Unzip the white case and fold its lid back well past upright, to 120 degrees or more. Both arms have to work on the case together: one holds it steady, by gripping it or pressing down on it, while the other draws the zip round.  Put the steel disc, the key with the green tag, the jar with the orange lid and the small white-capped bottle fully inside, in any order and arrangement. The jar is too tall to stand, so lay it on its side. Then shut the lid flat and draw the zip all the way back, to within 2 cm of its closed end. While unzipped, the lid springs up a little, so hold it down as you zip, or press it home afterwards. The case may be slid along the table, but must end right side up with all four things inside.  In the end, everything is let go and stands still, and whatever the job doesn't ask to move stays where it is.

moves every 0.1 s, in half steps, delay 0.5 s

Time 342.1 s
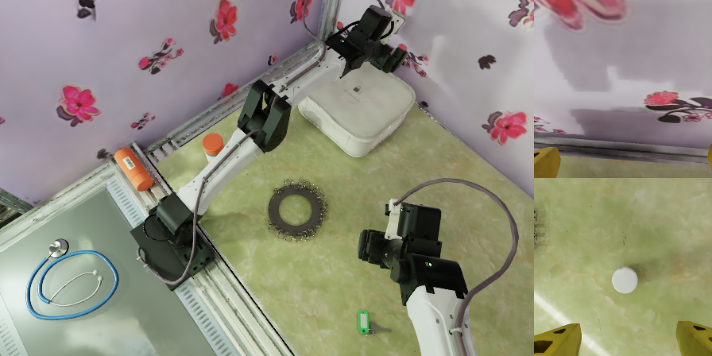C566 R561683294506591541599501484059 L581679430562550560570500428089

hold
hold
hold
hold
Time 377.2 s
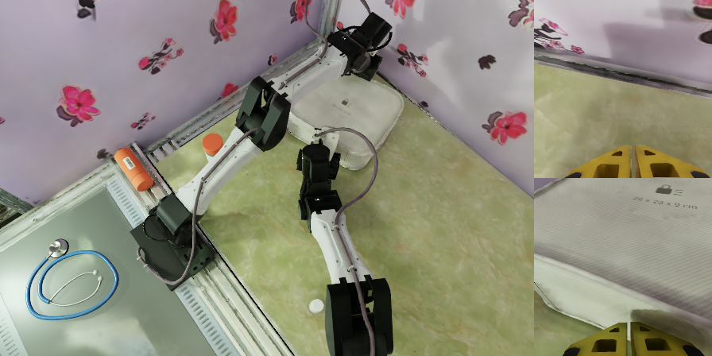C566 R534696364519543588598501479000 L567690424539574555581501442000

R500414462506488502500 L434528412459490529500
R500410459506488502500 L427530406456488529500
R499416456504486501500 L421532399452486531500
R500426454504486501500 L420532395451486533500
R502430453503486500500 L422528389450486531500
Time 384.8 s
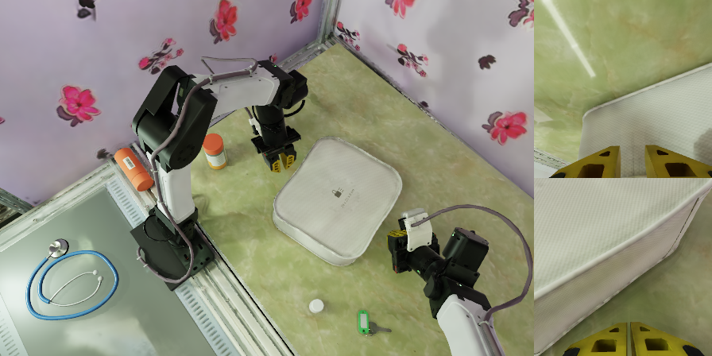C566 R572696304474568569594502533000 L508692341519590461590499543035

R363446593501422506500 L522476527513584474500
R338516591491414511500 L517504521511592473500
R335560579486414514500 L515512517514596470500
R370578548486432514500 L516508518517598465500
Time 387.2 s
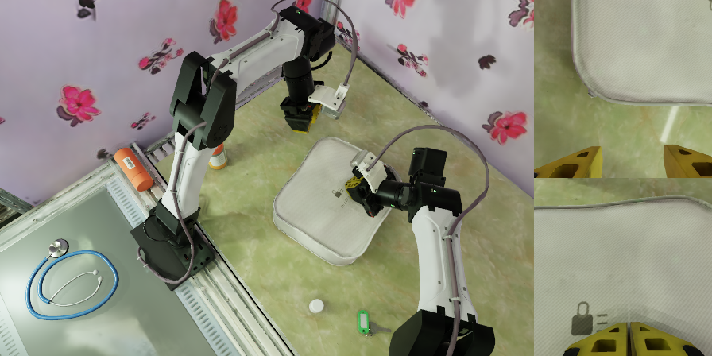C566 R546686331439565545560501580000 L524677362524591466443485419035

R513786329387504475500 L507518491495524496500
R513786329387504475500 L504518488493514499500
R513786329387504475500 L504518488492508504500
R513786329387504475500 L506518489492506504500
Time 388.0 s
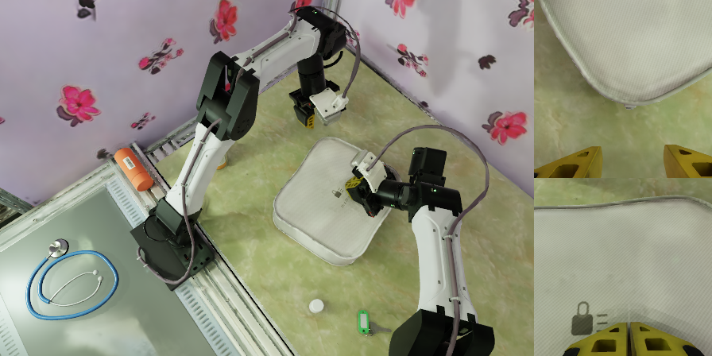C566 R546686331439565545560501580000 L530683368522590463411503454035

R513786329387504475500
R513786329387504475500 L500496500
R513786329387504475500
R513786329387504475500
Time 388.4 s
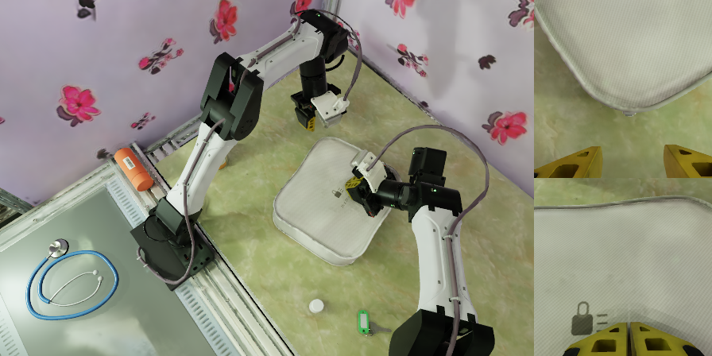C566 R546686331439565545560501580000 L531686367519590460410499456035

R513786329387504475500
R513786329387504475500
R513786329387504475500
R513786329387504475500
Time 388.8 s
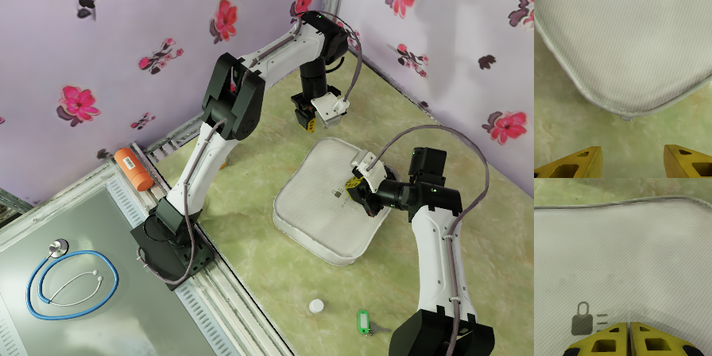C566 R546686331439565545560501580000 L531686367519589459410499456035

R513786329387504475500
R513786329387504475500
R513786329387504475500 L499510502
R513786329387504475500 L496520502
R513786329387504475500 L494540501
R513786329387506475500 L496556502
R513786329387504475500 L503556502507504495500
R513786329387504475500 L512548502509506492500
R513786329387504475500 L516530502512506489500
R513786329387504475500 L516518502510506490500
R513786329387506475500 L516504492507504491500
R513786329387506475500 L515494481502504491500
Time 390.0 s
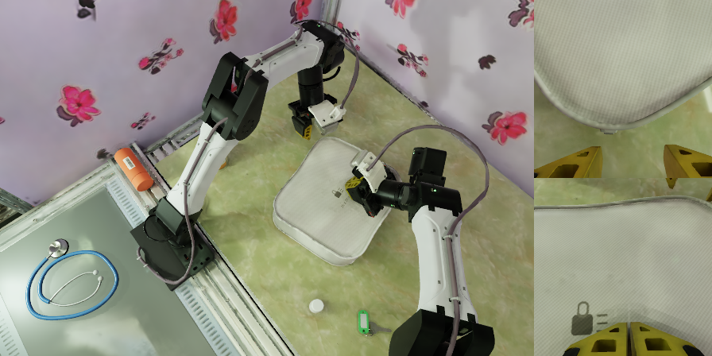C566 R546686331439565545560501580000 L528693364515588455410493456035

R513786329387504475500 L514490470497504495500
R513786329387506475500 L514484463494504495500
R513786329387506475500 L511482457491502495500
R513786329387506475500 L506480451488502496500
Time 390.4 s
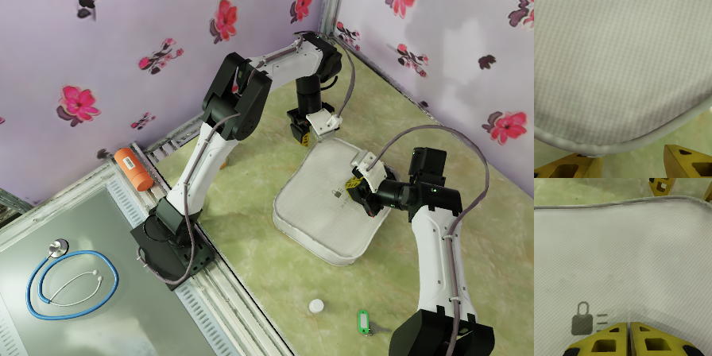C566 R546686331439565545560501580000 L528698363516588455410494457035

R513786329387504475500 L500480449487500494500
R513786329387506475500 L495480448485498493500
R513786329387506475500 L499480450485494490500
R513786329387504475500 L506480454484492488500
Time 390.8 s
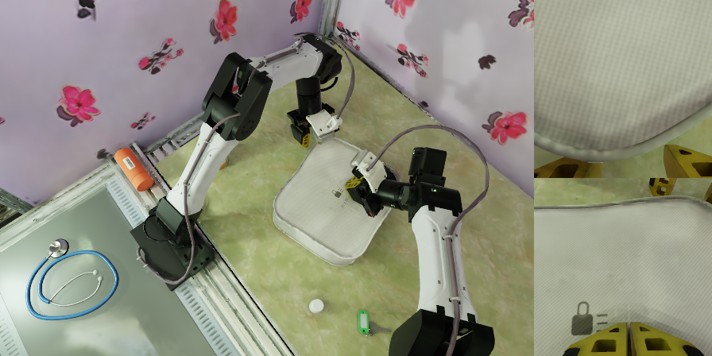C566 R546686331439565545560501580000 L528699363516588455410495457035

R513786329387506475500 L514480457487480484500
R513786329387504475500 L521480463489470481500
R513786329387506475500 L526478464492462478500
R513786329387506475500 L530476468493458477500
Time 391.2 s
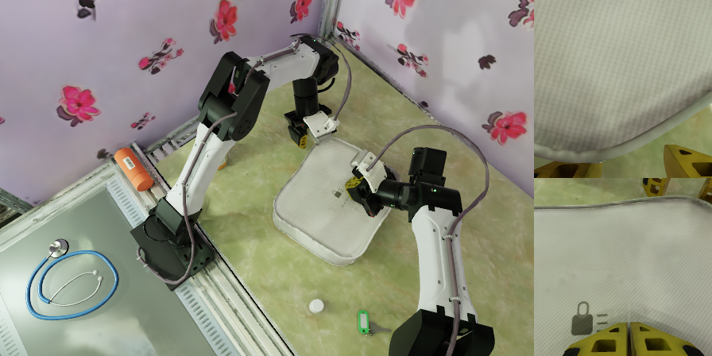C566 R546686331439565545560501580000 L526699362516588455410494456035

R513786329387506475500 L528476468495462478500
R513786329387506475500 L525476469495468478500
R513786329387504475500 L522476469495478478500
R513786329387504475500 L518476468493484477500
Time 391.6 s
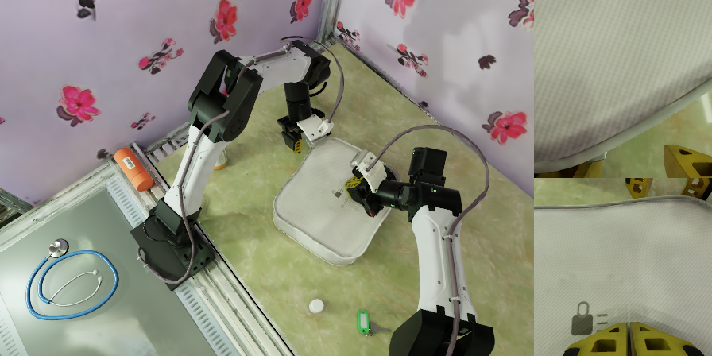C566 R546686331439565545560501580000 L522699358521586454415493448035

R513786329387506475500 L516476467495490478500
R513786329387506475500 L515476466496494479500
R513786329387506475500 L513476464498496480500
R513786329387506475500 L511476463499496482500
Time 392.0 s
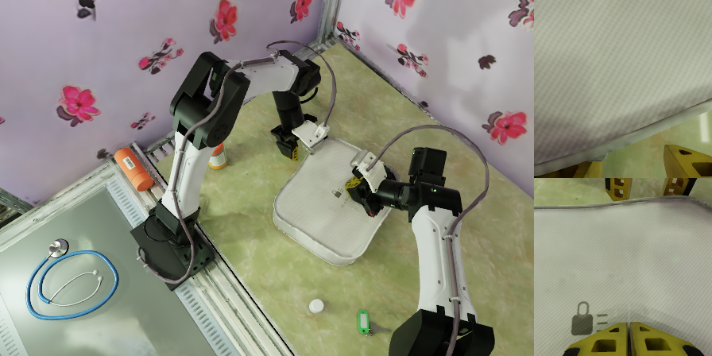C566 R546686331439565545560501580000 L520699353529586457424493435035

R513786329387506475500 L507476459498498483500
R513786329387506475500 L505478455498498483500
R513786329387506475500 L503480451498498483500
R513786329387506475500 L499482446500498484500
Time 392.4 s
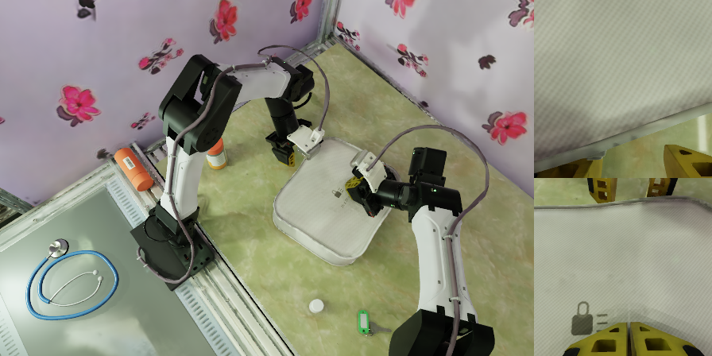C566 R546686331439565545560501580000 L518699349532585457426493433035

R513786329387506475500 L498482442498500486500
R513786329387506475500 L496482441498500486500
R513786329387506475500 L494484439497500485500
R513786329387506475500 L492484440497500485500
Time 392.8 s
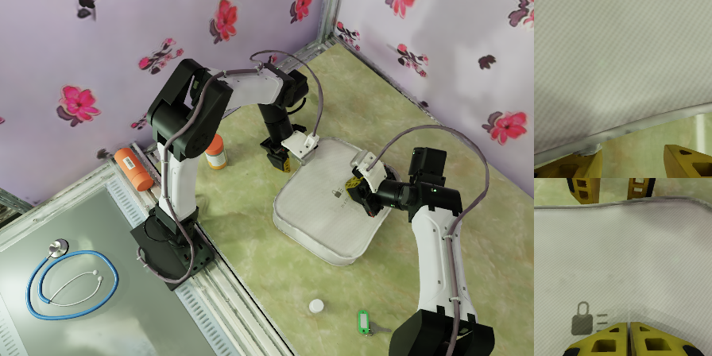C566 R546686331439565545560501580000 L514698345533584458427494432035

R513786329387506475500 L492484440497502485500
R513786329387506475500 L493484438494502485500
R513786329387506475500 L494486439494502485500
R513786329387506475500 L495490442494502485500
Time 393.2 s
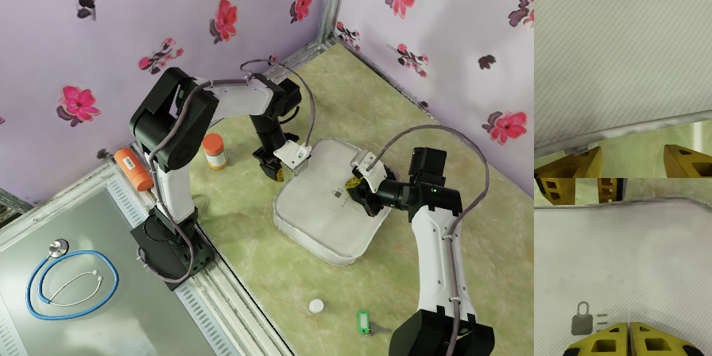C566 R546686331439565545560501580000 L510698338534584459428495431035

R513786329387506475500 L494492449496500486500
R513786329387506475500 L496492456498500486500
R513786329387506475500 L500492462500498487500
R512786331387504475500 L500494467499494489500
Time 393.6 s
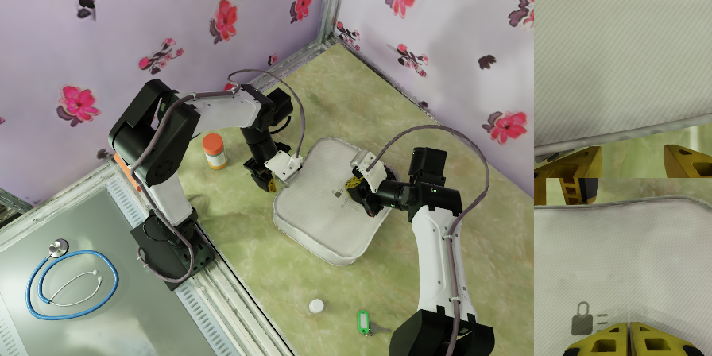C566 R546686331439565545560501580000 L505696330535583457427496431035

R512786331387504475500 L507496475499496489500
R512786331387506475500 L512496484499498489500
R512786331387506475500 L515496491500500490500
R512786331387506475500 L516496492502500488500
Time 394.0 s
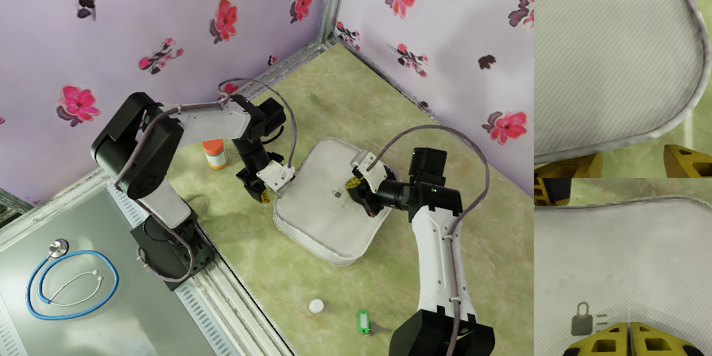C566 R546686330439565544560501580000 L502696324536582457428495431036

R512786331387506475500 L516496492502500488500
R512786331387506475500 L516496492502500488500
R512786331387506475500 L515496494500502490500
R512786331387506475500 L515496494500502490500
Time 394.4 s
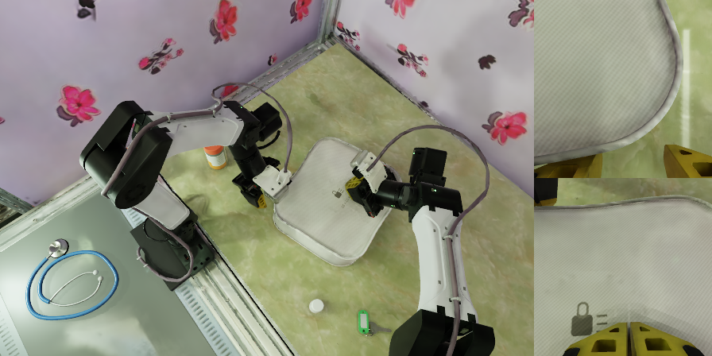C566 R546686330439565544560501580000 L501696322537582457429495429036

R512786331387506475500 L515496494500504490500
R512786331387506475500 L510496487499494492500
R512786331387506475500 L508496481498484493500
R512786331387506475500 L509494479499472492500
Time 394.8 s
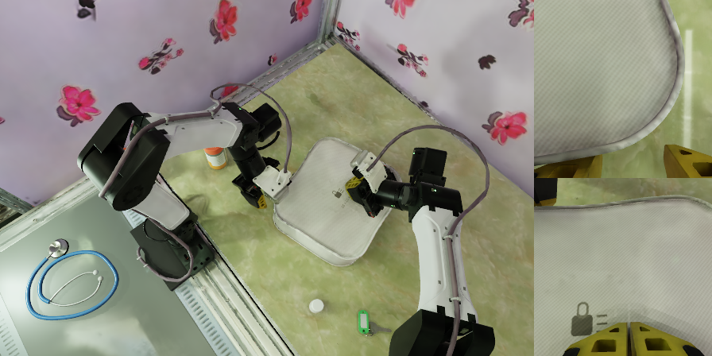C566 R546686330439565544560501580000 L501696322538582458431496428036

R512786331387506475500 L511492483498464493500
R512786331389504473500 L516490490499456492500
R512786331389504473500 L521488496501450493500
R511786332389504473500 L524486499501446493500
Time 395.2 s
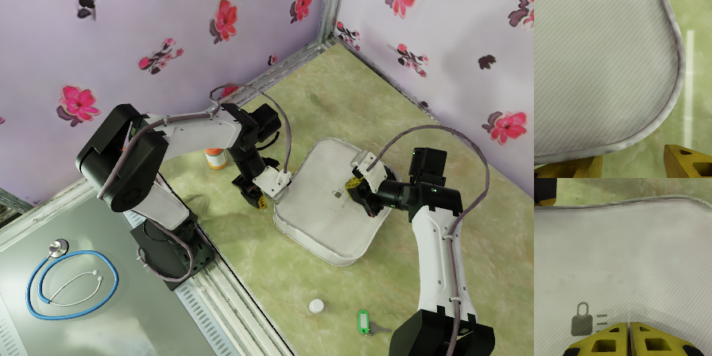C566 R546686330439565544560501580000 L501696321540582460433497426036

R511786332387506475500 L527486501502442491500
R512786333387506475500 L531484512503438490500
R511786332387506475500 L535482520507434488500
R511786332389504473500 L541476525507432485500
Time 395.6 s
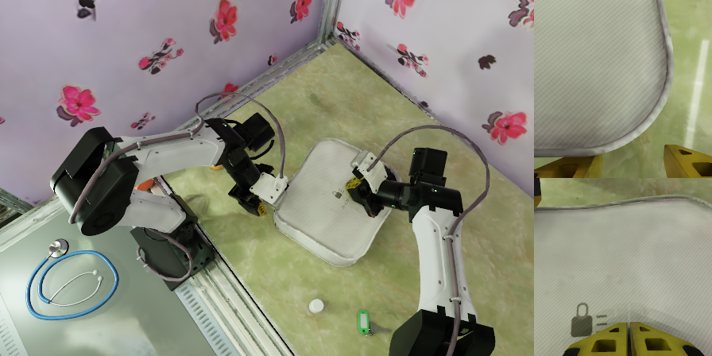C566 R546686330439565544559502580000 L500695317548582469447499415036

R511786332389504473500 L544474528508430483500
R511786332389506473500 L550468530506428479500
R511786332387506475500 L555464531506428477500
R511786332387506475500 L558460533504426472500
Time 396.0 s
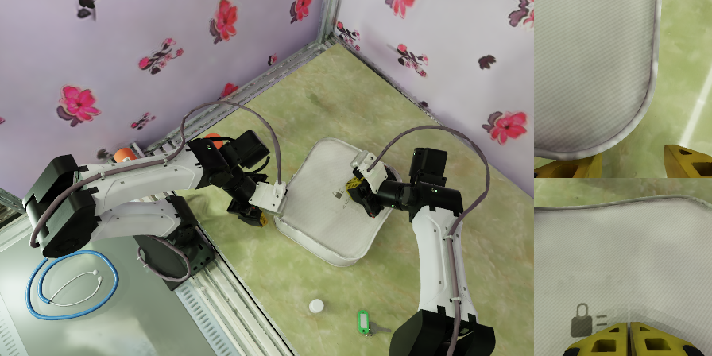C566 R546686330439565544559501580000 L500694312554582479467497406036

R511786332389506473500 L558456536505422471500
R511786332389504473500 L558456536505420468500
R511786332389504473500 L559456534505420468500
R511786332389506473500 L557460535504418470500
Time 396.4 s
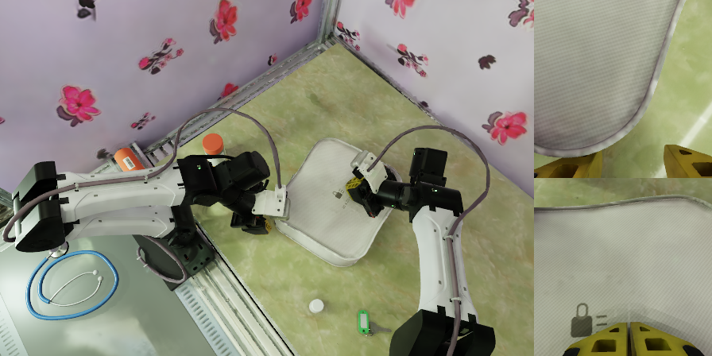C566 R546686330439565544559501580000 L502694308556583491490496401036

R511786332387506475500 L555462536505418471500
R511786332387506475500 L553464537507418475500
R511786332389506473500 L551460535507418475500
R511786332389504473500 L548460536510424475500
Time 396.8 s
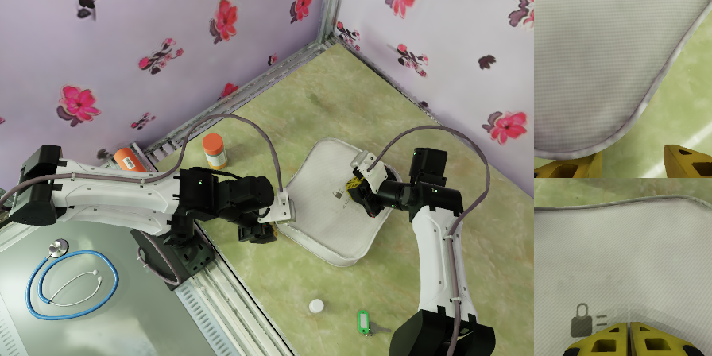C566 R546686330439565544559501580000 L504693305557582503514494401036

R511786332389504473500 L541468535512428479500
R511786332387506475500 L538470535515436481500
R511786332387506475500 L534474535517442488500
R511786332387506475500 L539474531518452486500
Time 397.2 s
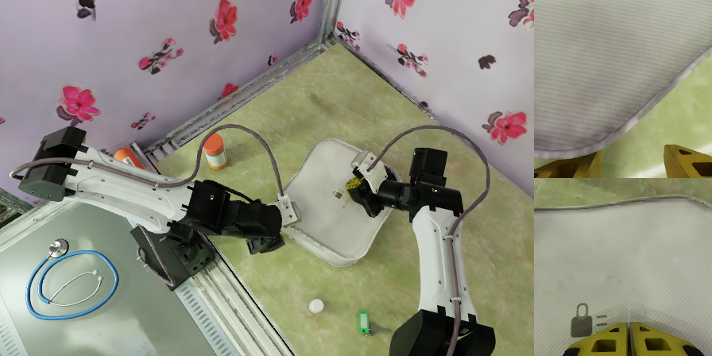C566 R546686330439565544559501580000 L507696303552584517540494409036

R511786332389506473500 L542472528517460485500
R511786332389504473500 L547470524518470484500
R511786332389504473500 L551466523518476481500
R511786332389506473500 L552466521519482482500
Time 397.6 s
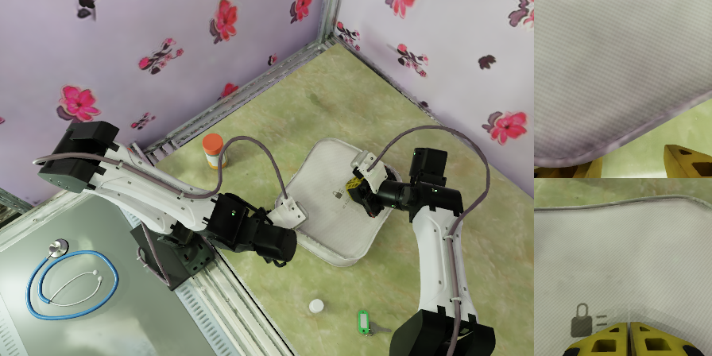C566 R546686330439565544559501580000 L510696302546584529560494420036

R511786332387506475500 L555468518519484482500
R511786332387506475500 L557468515518486481500
R511786332387506475500 L560470512516488482500
R511786332389506473500 L565470508516488482500
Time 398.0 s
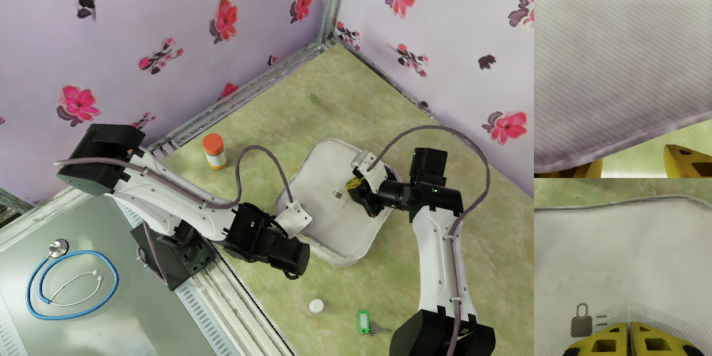C566 R546686330439565544559501580000 L513697300540585533568496427036

R511786332387504475500 L572468503515488481500
R511786332387504475500 L573470502516488482500
R511786332387506475500 L570472502516488482500
R511786332387506475500 L570476502518488484500
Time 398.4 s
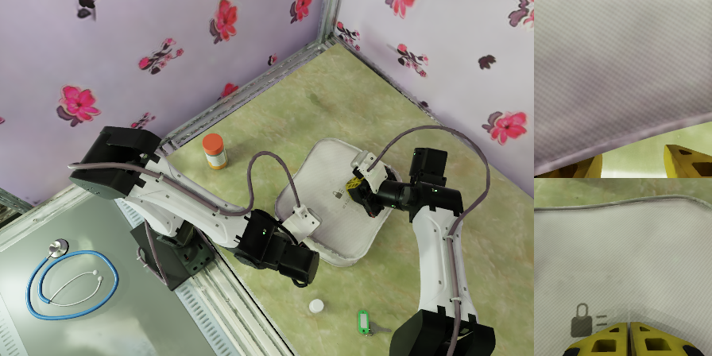C566 R546686330439565544559501580000 L516698298539586534569497428036

R511786332387506475500 L569478503518488484500
R511786332387506475500 L566478504518488486500
R511786332387506475500 L565478505518488486500
R511786332387504475500 L555478511517488485500
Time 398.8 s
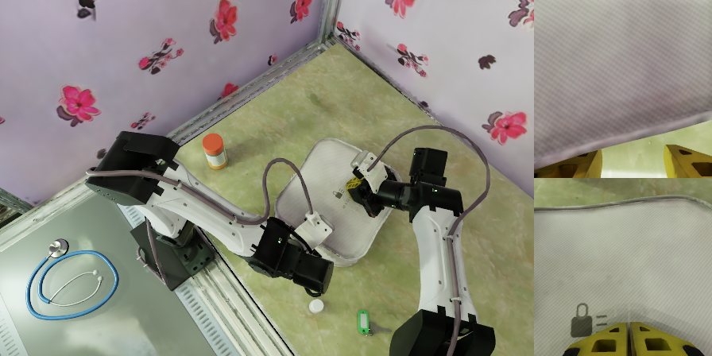C566 R546686330439565544559501580000 L523697293539586533569496427036

R511786332387504475500 L543480519518488486500
R511786332387506475500 L529484528520488488500
R511786332387506475500 L525484530520488488500
R511786332387506475500 L498494519514488498500
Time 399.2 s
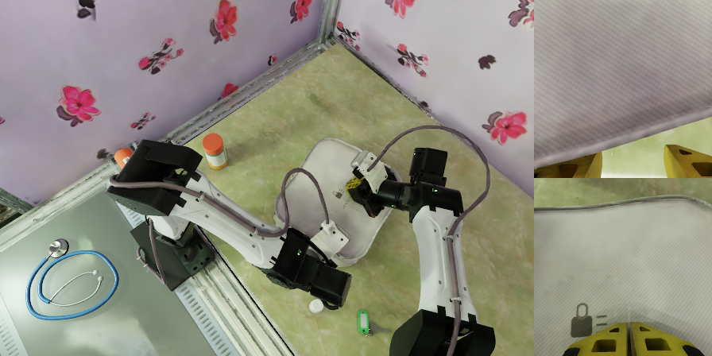C566 R546686330439565544559501580000 L531696288541586532568495427036

R511786332387506475500 L471504505511488509500
R511786332387506475500 L468480502509490507500
R511786332387504475500 L472454506510490503500
R511786332387504475500 L473428527511482496500
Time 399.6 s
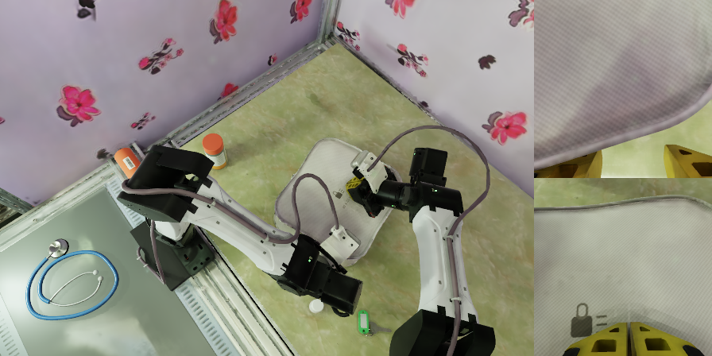C566 R546686330439565544559501580000 L534696286541585532568494427036

R511786332387506475500 L466408542512474492500
R511786332387506475500 L475422544512476492500
R511786332387506475500 L486448540513482493500
R511786332387506475500 L498472534515488494500
